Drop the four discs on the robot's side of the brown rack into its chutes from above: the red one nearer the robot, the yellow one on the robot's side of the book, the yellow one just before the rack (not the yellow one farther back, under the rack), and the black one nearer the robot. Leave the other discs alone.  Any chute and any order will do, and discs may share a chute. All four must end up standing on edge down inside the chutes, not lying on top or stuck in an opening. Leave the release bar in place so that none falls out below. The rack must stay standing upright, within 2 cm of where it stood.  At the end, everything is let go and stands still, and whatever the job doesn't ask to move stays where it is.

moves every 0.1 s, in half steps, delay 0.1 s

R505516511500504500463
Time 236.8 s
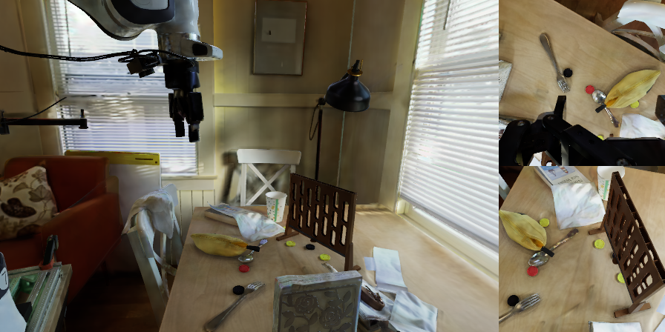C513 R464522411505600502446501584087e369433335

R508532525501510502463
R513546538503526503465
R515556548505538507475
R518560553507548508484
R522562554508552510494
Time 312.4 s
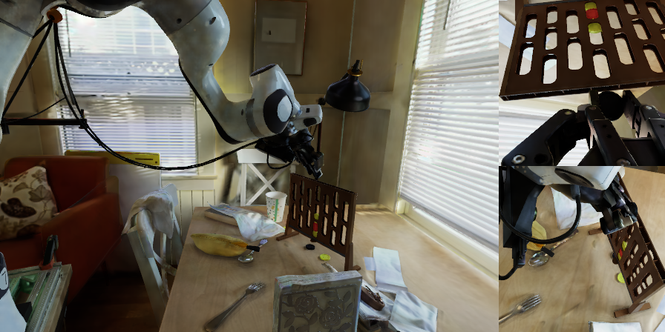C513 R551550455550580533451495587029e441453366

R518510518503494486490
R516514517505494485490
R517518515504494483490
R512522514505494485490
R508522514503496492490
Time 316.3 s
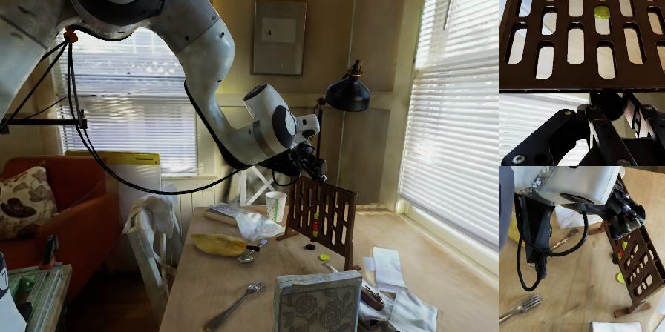C513 R555554458559571538445500584029e443458374

R498506501
R498506501
R498506501
R498506501
R498504501
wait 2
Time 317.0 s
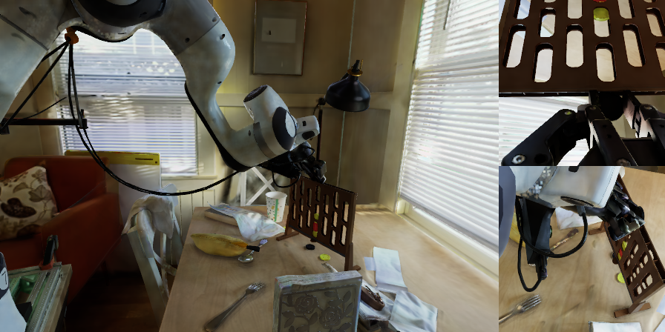C513 R555555459559571539445500584029e443458374

hold
hold
R500500500500500500522
R500500500500500500522
R500498500500500500522
R500498500500500500515
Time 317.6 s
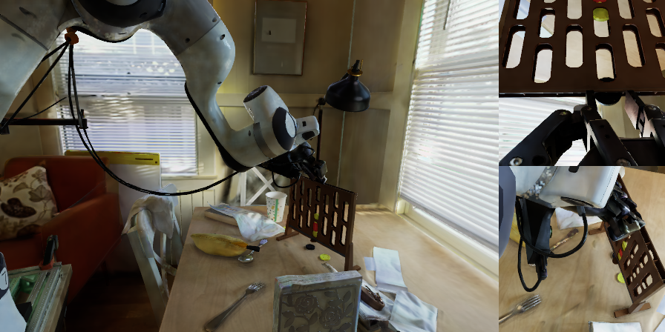C513 R555555459559571539445500584039e443458374

R491492495500500500506
R483486490
R464478476
R451472466
R447470461
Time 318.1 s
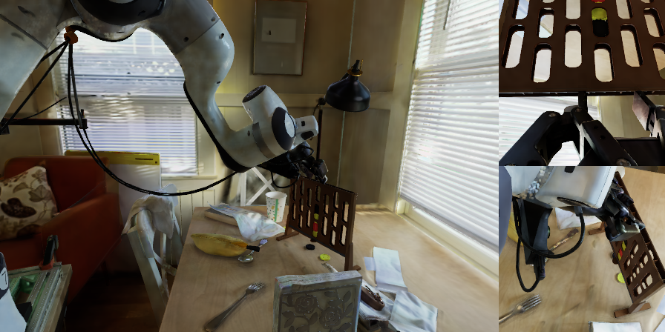C513 R553554458559570540445499583050e442457374

R445470462
R449474465
R452478468
R458482472
R464486476
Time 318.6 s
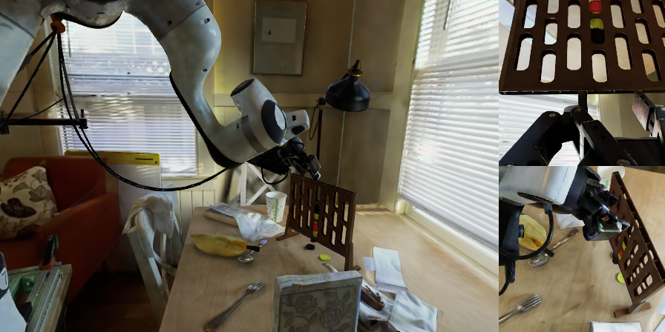C513 R547551454559570539445500583050e436452373

R470488480
R473488481
R473488483
R475486482
R479488485
